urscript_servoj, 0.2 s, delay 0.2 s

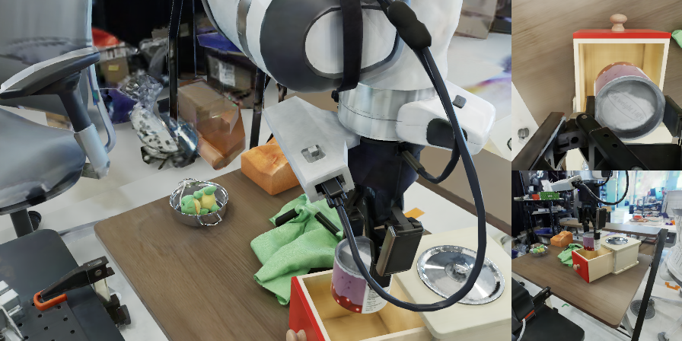R joints -13 18 0 -121 -1 140 6, 563 -138 161, -1 0 -100, 33 95 -1, 65. Camera 235 -422 546, 46 70 -54, 84 -55 0
servoj([-0.2345, 0.3206, -0.0048, -2.1091, -0.0178, 2.4441, 0.1130])
rq_move(68)

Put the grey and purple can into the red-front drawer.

servoj([-0.2463, 0.3198, 0.0043, -2.1117, -0.0096, 2.4491, 0.1011])
rq_move(126)
